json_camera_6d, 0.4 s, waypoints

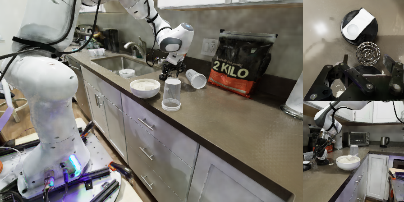R 130 -165 984, -13 56 82, 97 -9 21, 76. Camera 380, 1 -87 -49
{"arm": {"position": [0.130, -0.165, 0.984], "rotation": [-0.193, -0.826, 0.530, 0.973, -0.091, 0.212], "gripper": 0.076}}

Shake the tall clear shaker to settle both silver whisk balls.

{"arm": {"position": [0.133, -0.161, 1.002], "rotation": [-0.201, -0.831, 0.518, 0.973, -0.107, 0.206], "gripper": 0.076}}
